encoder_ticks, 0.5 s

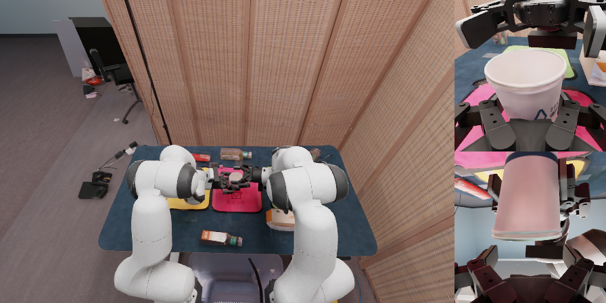R joints 20 26 -16 -129 100 98 -15, 524 9 174, 13 98 -17, -99 14 5, 85. L joints -7 32 0 -127 -98 113 112, 521 -13 95, 15 -94 -31, -99 -16 0, 61. Camera -120 -3 1133, 64 4 -76, 4 -100 -2
2274,2343,1861,582,3184,3166,1880,85,1967,2407,2047,607,928,3329,3326,61

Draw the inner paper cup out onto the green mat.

2264,2376,1869,593,3207,3149,1845,85,1967,2407,2047,607,928,3329,3326,61
